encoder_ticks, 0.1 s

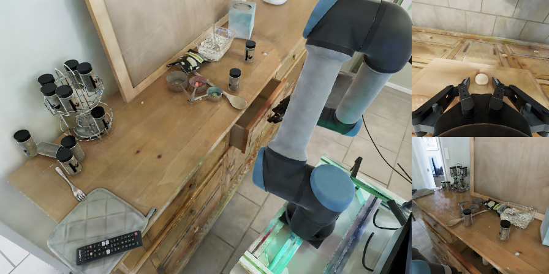R joints -255 -54 132 -173 -59 90, 370 -365 120, 52 6 -85, -26 96 -9, 57. Camera 3 480 1054, 42 -46 -78, -73 -68 0
-851,1434,3550,76,1377,3073,57

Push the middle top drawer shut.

-814,1453,3534,36,1381,3117,57
